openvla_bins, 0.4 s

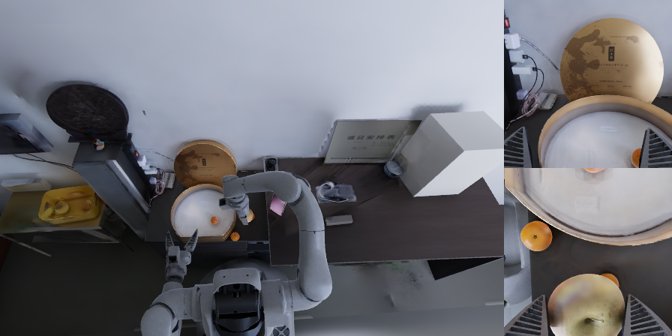R -34 244 1419, 13 48 87, -5 -87 49, 81. L -322 299 1276, -6 -60 80, 100 -5 4, 119. Camera 1457, 0 -54 -84

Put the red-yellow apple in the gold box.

96 111 134 131 117 115 151 128 128 128 128 128 128 253
